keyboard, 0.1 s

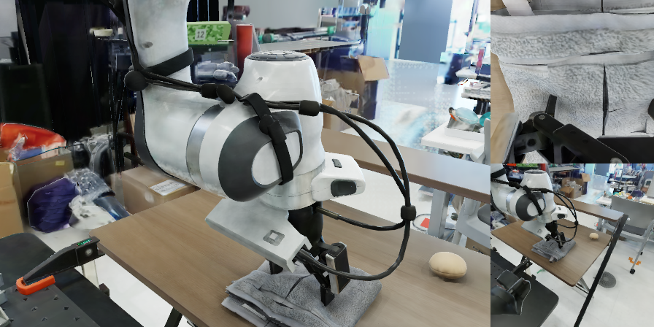R 82 385 520, 13 98 15, -71 -1 70, 89. Camera 400, 0 35 94, 100 0 0

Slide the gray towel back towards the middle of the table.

> a11 w10 x1
